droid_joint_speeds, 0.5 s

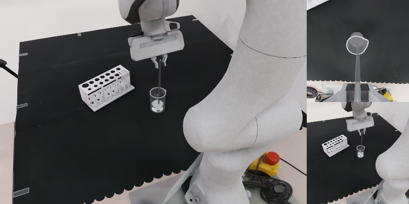R joints -8 2 11 -132 -1 108 45, 412 18 243, -44 -4 -90, 7 -100 1, 7. Camera -231 298 742, 66 -26 -71, -35 -94 2

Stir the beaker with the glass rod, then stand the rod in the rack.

[0.01, 0.00, -0.01, 0.00, 0.00, 0.01, 0.01, 1.00]
